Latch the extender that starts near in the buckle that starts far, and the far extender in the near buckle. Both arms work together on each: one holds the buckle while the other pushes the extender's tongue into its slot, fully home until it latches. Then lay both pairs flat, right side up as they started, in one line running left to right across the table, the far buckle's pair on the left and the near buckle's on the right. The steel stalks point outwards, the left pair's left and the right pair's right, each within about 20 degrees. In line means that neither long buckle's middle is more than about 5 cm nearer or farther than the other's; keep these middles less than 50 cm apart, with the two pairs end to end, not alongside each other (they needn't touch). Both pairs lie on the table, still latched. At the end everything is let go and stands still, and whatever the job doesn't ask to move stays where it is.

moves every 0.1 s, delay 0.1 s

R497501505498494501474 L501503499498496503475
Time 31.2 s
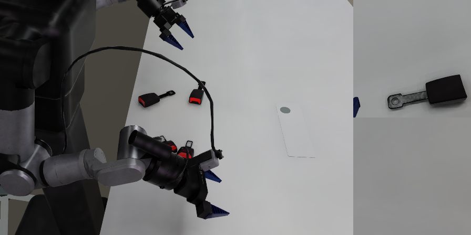C541 R533693392583556507509499400103e412660387 L512670553572559465458498409103e402637558

R494501511497489502474 L502505498497492507475
R490502517495485502486 L503508495497490509487
R488502522494482502500e501488459 L504509493496488510500
R486504522494481503500e504487458 L503511492495487511500
R487503523494481503500 L504510492495488511500
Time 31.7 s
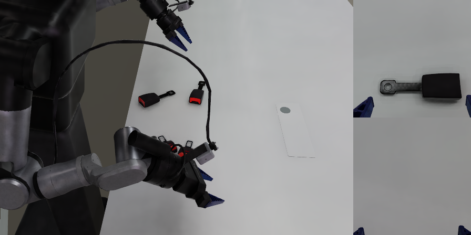C541 R528695400576561524537492407078e412657375 L514674552568569476481485403079e406636559

R487502524494482503500 L504511492495488511500
R487502523494481502500 L504510493496488511500
R487502523494481502500 L503510493496488511500
R486504522494482503500 L504510493496488511500
R486504523494481503500 L504511493495488511500
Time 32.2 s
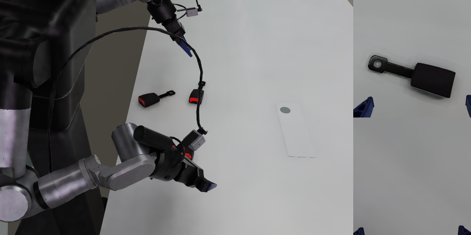C541 R521696413561568541566485426078e418652364 L515680549557581484510475404079e415637561

R487503522494481503500 L504511494495487511500
R487503522494482503500 L503512495495487511500
R487503522494482503500 L504511494496487511500
R486504522494481503500 L504511495496487511500
R487503522494481503500 L504511495495487511500
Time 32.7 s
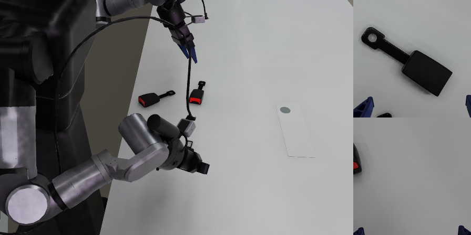C541 R514698425541575551588483455078e429649359 L517686545543590489539470413079e428638561

R487504522494482503500 L503511496495487511500
R487503522494482502500 L504511495495487511500
R486503521495481503500 L504511495495487511500
R486503522495481503500 L503512494495487512500e524490502
R487504521494482503500 L503512494495486512500e523488504
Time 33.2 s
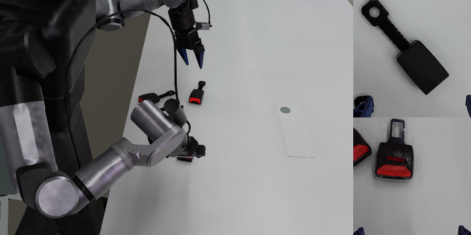C541 R506699436519582553598485489078e442646362 L518691542526596488565473429079e441638559

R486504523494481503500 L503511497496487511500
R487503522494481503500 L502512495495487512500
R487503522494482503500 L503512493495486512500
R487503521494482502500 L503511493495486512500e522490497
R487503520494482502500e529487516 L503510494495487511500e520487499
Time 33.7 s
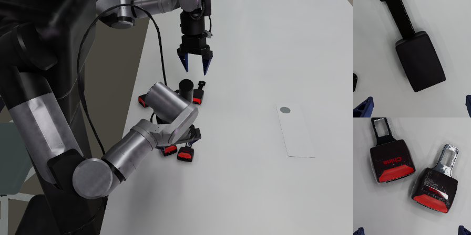C541 R499701447497588547596490525078e456644369 L520697539509598483586484451079e451636557

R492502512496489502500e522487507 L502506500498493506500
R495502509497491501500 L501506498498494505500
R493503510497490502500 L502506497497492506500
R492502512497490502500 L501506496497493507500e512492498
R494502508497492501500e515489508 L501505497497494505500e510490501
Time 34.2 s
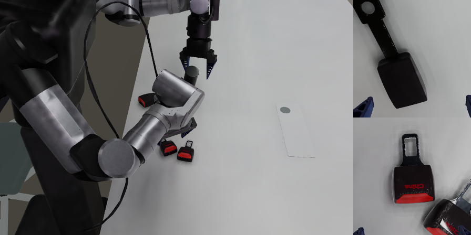C541 R495702454485591540590496544078e465640376 L521700537500598479593493464079e458632555

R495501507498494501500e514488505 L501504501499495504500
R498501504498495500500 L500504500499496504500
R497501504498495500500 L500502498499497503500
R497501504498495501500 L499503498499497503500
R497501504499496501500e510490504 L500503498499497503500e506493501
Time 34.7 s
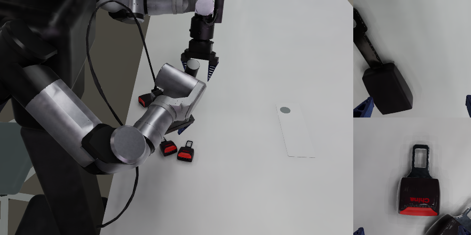C541 R493702457481592535585498553078e470636380 L522702537496597477596497471079e462630555

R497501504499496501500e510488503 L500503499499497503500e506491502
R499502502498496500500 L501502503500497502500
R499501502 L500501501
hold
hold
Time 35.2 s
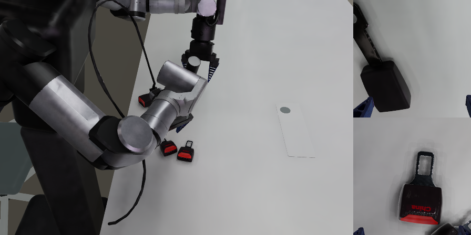C541 R492702458478592533583499556078e473634382 L522703537494597475597500475079e462629555

hold
R501510502500501500500 L488506492500497500500
R503520505500503500500 L477512485500495500500
R502522506500504501500 L473513485499496501500
R501522505500504501500 L478515486499494500500
R500521504500504500500e501500503 L482518487500493500500
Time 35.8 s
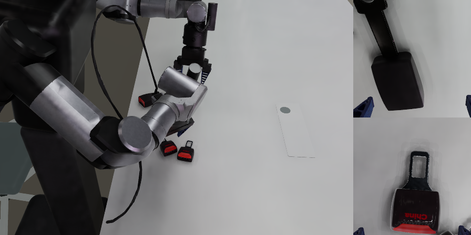C541 R494710461480592534585500552078e472636384 L513708531496597474599500484079e454633558

R499518503499503500500e503497501 L483518489500494500500
R501514500499502500500 L488514492500496499500
R500511502500503500491 L493513496500496500487
R499510501500503500491 L498512498500496500487
R498508502500502500495 L499511499500497500493
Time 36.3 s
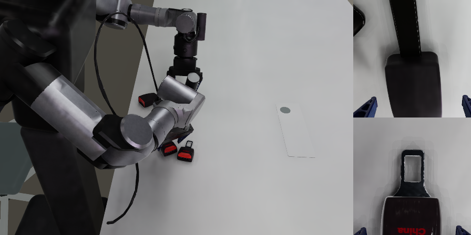C541 R493717462481592534588500548070e472636385 L508715527498596474600500493067e447638558

R500506501e505494500 L498509499500498500500
R500505501e506492499 L498508500500498501500
R502504499 L499507500
R500504500500501500500 L500506500501498500500
R500503501 L500505499
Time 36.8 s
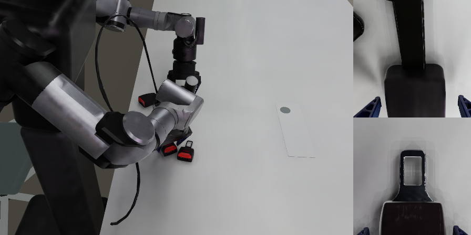C541 R493720462482592534588500547070e473635386 L508719527499597474600500497066e446639556

R499504501500502500500 L498506499500499500500
R499504501e504495500 L499505499
R499502501500500500460e505494499 L499504501500499500460
R502501498500500500460 L499502501500500500460
R501500500500500500460 L499501501500500500460
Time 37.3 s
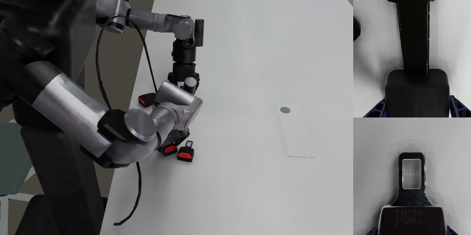C541 R493721462482592535589500546054e473634386 L508721527500596474600500498049e445640556

R501500500500500500460 L499501500500500500460
R501500500500500500460 L499501500500500501460
R500500500500500500460 L499501500500500501460
hold
hold
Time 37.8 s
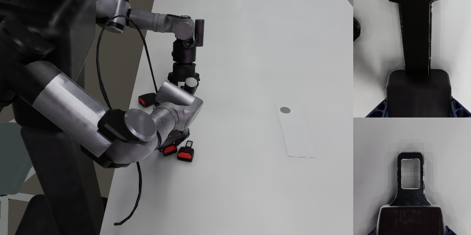C541 R493721462482592535589500546054e474633385 L508721527499596474600500498049e446640556

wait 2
R500489500500501500490 L500493499
R500479500500503500490 L500485497
R503468503501508499490 L502480489
R504464504501513500490 L505480481500501499490
R504474504501509500490 L504486485
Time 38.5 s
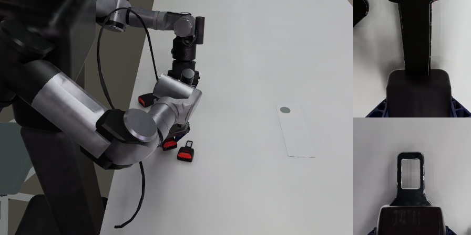C541 R494710462486592536594501534054e475631383 L507715523498597474600502498049e446639556

R514484510501510499490 L504489482500503499490
R524488515500514499490 L503489477
R520490512501509500490 L505491480
R516497512500508500490 L504493485
R517502514500510500490 L502494484500501499490
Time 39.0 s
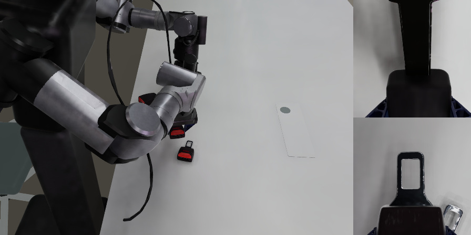C541 R502705467494592538599500516054e477629386 L508711515498597474600501496049e449640555

R515501515501509500490 L503494482
R514501510500508500490 L503495487
R508502511500506500490 L503495490500502500490
R505502511501505500490 L502496491
R502503508501504500490 L502496492
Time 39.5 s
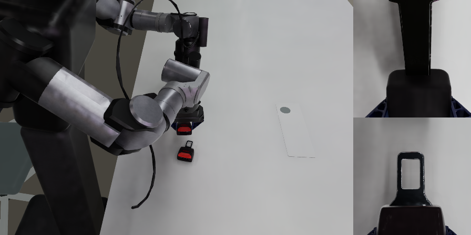C541 R507707473499592539600500503054e478629392 L509710508498597474600501494049e451641553

R502503506500504500490 L501497494
R500502506 L502497495
R500502506501502500490 L502497495e504495503
R502502505501503500490 L502497495e504494504
R501503505 L502496496
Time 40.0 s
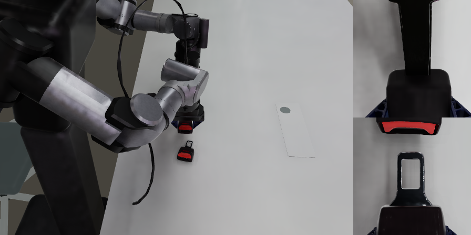C541 R509708475501592539600500498054e477630394 L509709506497597474600501494049e452640552

R500502505500502500490 L502496496
R500501503 L502497497
L501498498
L501498499
L501498499
